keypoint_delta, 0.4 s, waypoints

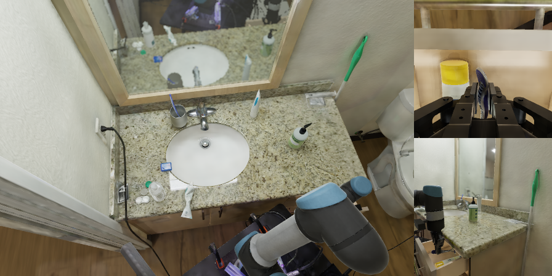R 596 1277 308, 0 100 4, -99 1 -14, 12. Camera 1213, 0 89 45, 100 0 0

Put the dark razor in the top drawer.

R497530483482496536506496540
